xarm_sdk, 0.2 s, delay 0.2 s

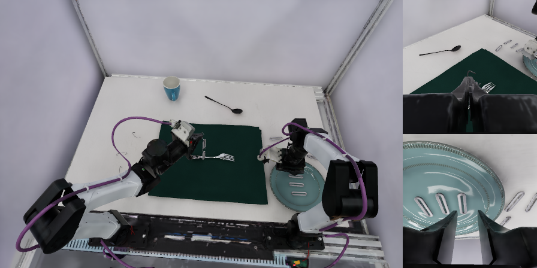R 251 -338 54, 4 3 -100, 99 -12 3, 32. L 293 32 218, 73 -68 -2, -68 -73 0, 1. Camera -162 28 930, 55 0 -84, 1 -100 1
right.set_servo_cartesian([251.1, -337.8, 53.6, 178.2, -2.0, 83.3])
right.set_gripper_position(316)
left.set_servo_cartesian([292.6, 31.8, 218.4, 179.2, -88.7, -42.3])
left.set_gripper_position(7)

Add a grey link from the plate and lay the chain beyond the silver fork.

right.set_servo_cartesian([241.0, -350.4, 38.8, 181.2, -0.2, 84.6])
right.set_gripper_position(320)
left.set_servo_cartesian([292.7, 31.8, 218.5, 181.8, -88.7, -45.0])
left.set_gripper_position(0)
